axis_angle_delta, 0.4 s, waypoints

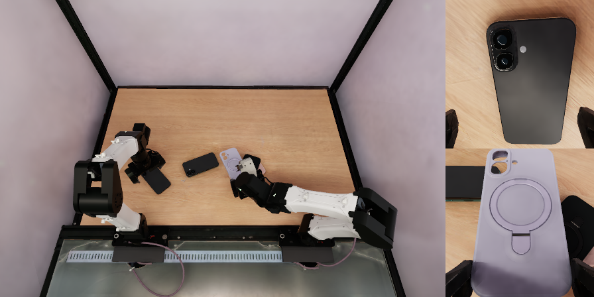R 202 -69 98, 67 30 -68, 41 -91 0, 76. L 241 303 49, -4 1 -100, 64 -76 -4, 93. Camera -162 10 962, 49 -1 -87, 0 -100 1

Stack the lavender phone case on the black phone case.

right position: 0.3 -5.4 -1.2; rotation: -0.01 -0.43 -0.90 5.3; gripper: 3.6
left position: 0.1 -0.6 -1.6; rotation: -0.15 -0.46 0.88 4.4; gripper: 9.4
